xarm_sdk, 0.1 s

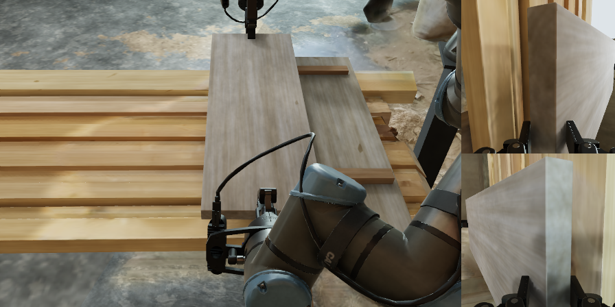R 652 -52 108, -20 83 -52, 11 -51 -85, 40. L 502 562 96, 20 -85 -48, 11 -47 88, 36. Camera 441 1090 700, 17 -73 -66, -97 -24 1
right.set_servo_cartesian([652.4, -52.2, 108.4, -121.6, 0.4, 13.3])
right.set_gripper_position(386)
left.set_servo_cartesian([502.2, 561.5, 96.2, 118.7, 0.1, 13.2])
left.set_gripper_position(352)

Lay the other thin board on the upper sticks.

right.set_servo_cartesian([591.2, -67.5, 116.3, -121.4, 0.1, 13.4])
right.set_gripper_position(0)
left.set_servo_cartesian([440.2, 542.5, 101.5, 118.6, 0.2, 13.7])
left.set_gripper_position(0)
